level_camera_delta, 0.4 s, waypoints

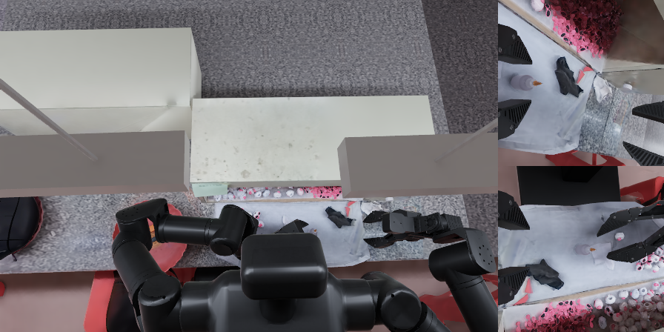R 365 1124 145, -42 91 2, 5 0 100, 49. L 189 1190 145, 64 71 30, 41 1 -91, 45. Camera 1283, 0 95 30, 100 0 0

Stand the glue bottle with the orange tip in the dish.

R500500500500500500501 L526543510499500500501
